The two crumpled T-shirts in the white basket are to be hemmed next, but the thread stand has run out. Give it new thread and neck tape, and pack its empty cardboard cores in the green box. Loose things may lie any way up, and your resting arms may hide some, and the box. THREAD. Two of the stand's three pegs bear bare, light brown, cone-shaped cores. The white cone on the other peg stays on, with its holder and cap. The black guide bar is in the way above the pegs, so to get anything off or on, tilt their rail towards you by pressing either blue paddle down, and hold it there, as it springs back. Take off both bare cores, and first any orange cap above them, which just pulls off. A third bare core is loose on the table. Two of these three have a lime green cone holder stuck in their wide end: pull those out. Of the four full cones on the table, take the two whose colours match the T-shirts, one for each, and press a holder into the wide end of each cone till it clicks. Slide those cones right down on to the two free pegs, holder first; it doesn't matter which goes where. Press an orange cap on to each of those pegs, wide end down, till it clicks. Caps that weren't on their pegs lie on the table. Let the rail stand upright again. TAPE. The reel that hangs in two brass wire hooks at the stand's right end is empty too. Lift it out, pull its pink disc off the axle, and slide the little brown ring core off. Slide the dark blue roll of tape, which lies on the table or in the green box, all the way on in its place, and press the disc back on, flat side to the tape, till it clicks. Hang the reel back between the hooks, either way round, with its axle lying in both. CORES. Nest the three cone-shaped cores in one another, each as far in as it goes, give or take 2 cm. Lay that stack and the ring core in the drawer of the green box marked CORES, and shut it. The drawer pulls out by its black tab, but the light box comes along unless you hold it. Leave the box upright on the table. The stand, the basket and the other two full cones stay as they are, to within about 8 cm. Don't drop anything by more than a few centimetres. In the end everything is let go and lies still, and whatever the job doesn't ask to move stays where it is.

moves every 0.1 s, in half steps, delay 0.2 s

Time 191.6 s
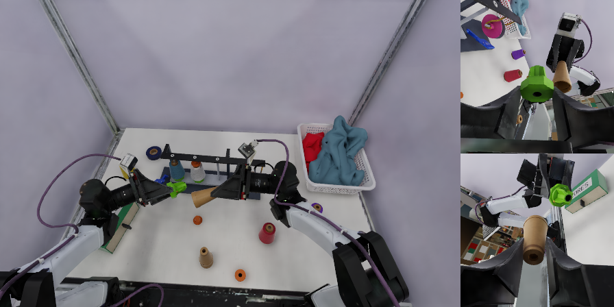C551 R487646331400494506498584554032 L458657344588498548517408464047

R458572473498516477490 L460572534491500532490
R453580466497516475490 L450574542490500534490
R462572467501512468490 L446580541491502537490
R475560475505512463490 L444586536488502537490
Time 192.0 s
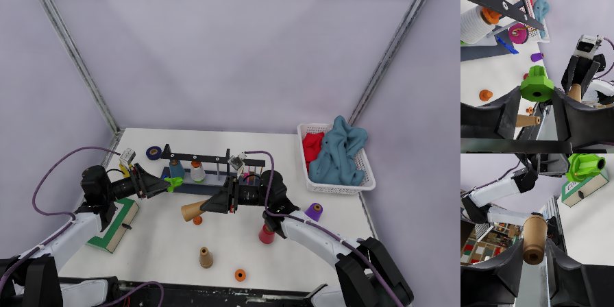C551 R479655323400504508508584553032 L451665353585513551535413466047

R488548485509510463490 L447586528489502536490
R494532487513508461490 L440584521488506537490
R496520488517504458490 L434584515487508539490
R497516489516502463490 L438574508488510535490
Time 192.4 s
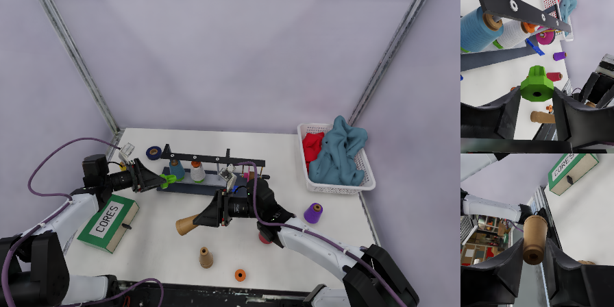C551 R477662320402518512522581554032 L444673359581528551549419467047

R504516486517498458490 L435574487486518534490
R508522484517498454490 L432574469483524532490
R509518486514498459490 L443558467482524524490
R511516483515496457490 L466542464484518514490
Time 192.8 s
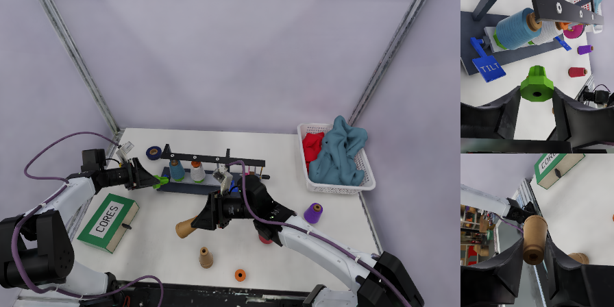C551 R477663318407534514535572560032 L433681363576545547562429466047

R516518482515496453490 L491526461486512503490
R517516480520494446490 L503514469490508496490
R517518480522492443490 L504508479492504495490
R518528478519490439490 L503504483493502493490
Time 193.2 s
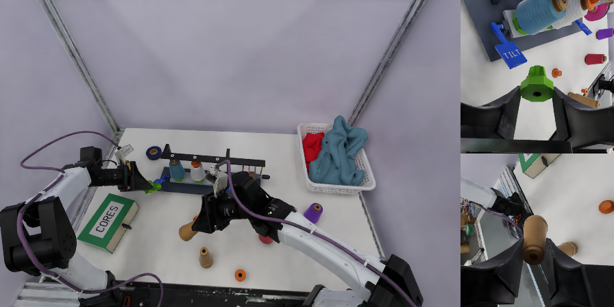C551 R478662316414549516546559567032 L428686361575553540566434464047

R523536479518490438490 L502504485491502492490
R522534476519486439490 L503502488494500491490
R523528474521482440490 L503502492495500492490
R520522472522478443490 L504500498497500493490
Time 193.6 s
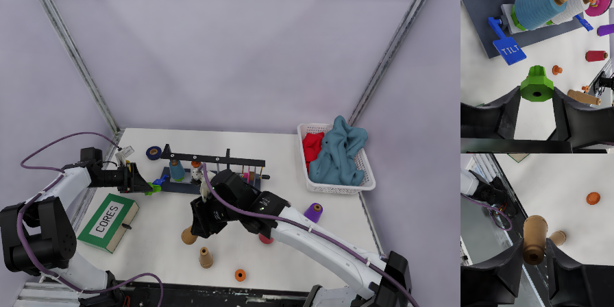C551 R478663313427566517553540575032 L428686359575554538566433465047

R519520474522474443490 L507500497497502493490
R519520474522472446490 L507500497497502493490
R520520472522470446490 L506496499
R521528478518476457490 L503494499
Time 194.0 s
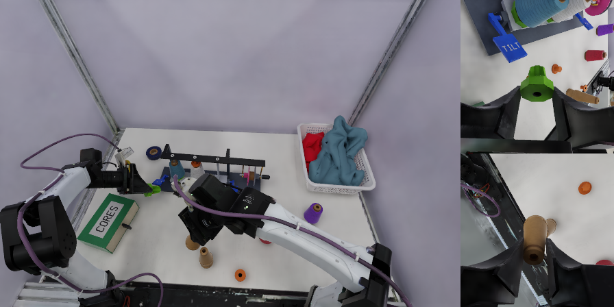C551 R479663309442579517550519584032 L428687359576553537564431467047

R518532486511484467490 L502494501
R518536495508490476490 L499496502
R513534499506494483490 L499498502
R506536494505494484490
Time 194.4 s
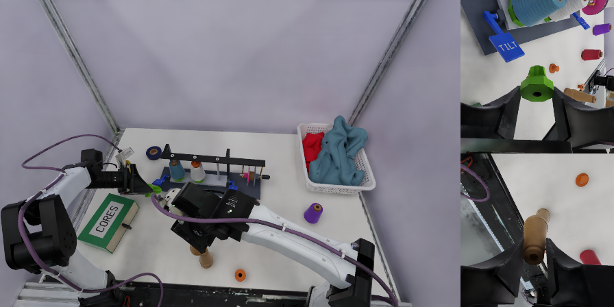C551 R481666306452586517544506590032 L429687359577552536563430467047

R505540492503494483490
R504540490502494485490
R503536495501496487490
R503532495500496488490
